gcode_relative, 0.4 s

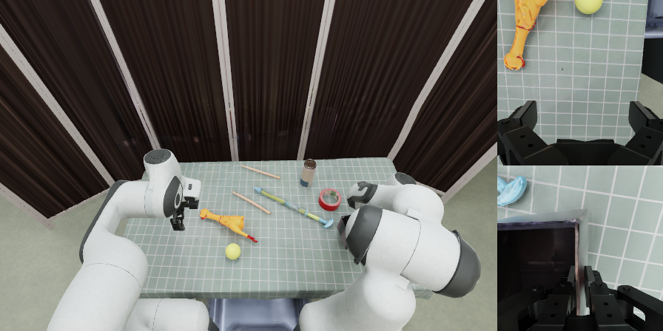R 385 -470 126, -1 6 -100, 14 -99 -7, 8. L 331 251 313, -1 1 -100, -100 -1 1, 85. Camera -116 -9 1147, 63 3 -77, 1 -100 -3

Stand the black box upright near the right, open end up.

T1 G91 G1 X-0.3 Y-9.1 Z-36.7 A-0.8 B-0.3 C0.0 S8.2
